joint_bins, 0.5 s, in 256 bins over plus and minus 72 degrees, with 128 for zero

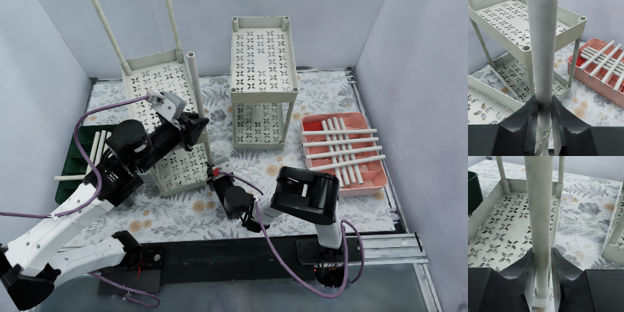R joints 71 110 35 80 48 -4, 260 51 128, 92 39 6, 39 -92 0, 15. L joints -45 56 58 -2 0 0, 257 50 366, 71 -70 -1, -70 -71 -1, 14. Camera -173 -25 929, 49 0 -87, -4 -100 -2

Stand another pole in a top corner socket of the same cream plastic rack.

128 128 128 128 128 128 0 128 129 128 118 129 128 0
